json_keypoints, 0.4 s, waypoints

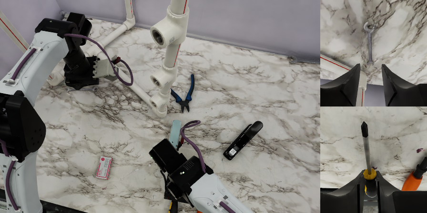R 178 -41 26, 3 2 -100, 4 -100 -2, 17. L 453 348 60, 0 -4 -100, -96 -26 1, 37. Camera 150 5 746, 37 8 -92, 22 -97 1
{"right": {"points": [173.4, -43.3, 146.4, 176.9, -22.0, 26.8, 178.3, -59.4, 26.1]}, "left": {"points": [452.8, 353.3, 179.4, 425.6, 340.5, 59.8, 480.4, 355.5, 59.3]}}

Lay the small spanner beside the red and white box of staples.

{"right": {"points": [172.4, -47.0, 135.6, 170.2, -9.3, 14.9, 172.6, -89.2, 16.4]}, "left": {"points": [452.8, 353.3, 179.4, 425.9, 340.6, 59.8, 480.1, 355.4, 59.3]}}
